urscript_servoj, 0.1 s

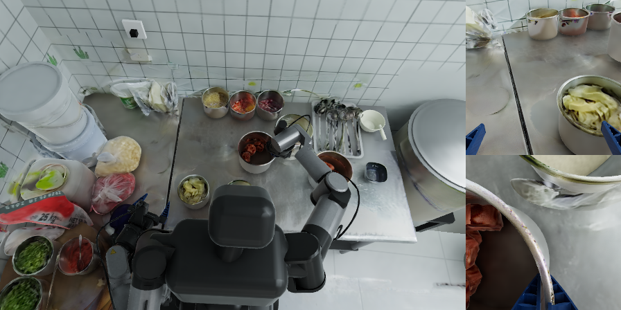R joints -68 -46 55 -68 -67 74 -34, 522 -192 124, 23 7 -97, -32 -94 -14, 5. L joints 53 14 26 -133 -69 -42 -8, 239 319 203, 92 -26 -30, -28 -96 -2, 101. Camera -102 -18 1311, 46 2 -89, 5 -100 0
servoj([-1.1932, -0.8074, 0.9519, -1.1951, -1.1622, 1.2868, -0.5966]) # right
rq_move(242) # right
servoj([0.9324, 0.2357, 0.4624, -2.3246, -1.2045, -0.7387, -0.1342]) # left
rq_move(0) # left

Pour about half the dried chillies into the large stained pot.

servoj([-1.1913, -0.8087, 0.9523, -1.2019, -1.1639, 1.2860, -0.5953]) # right
rq_move(255) # right
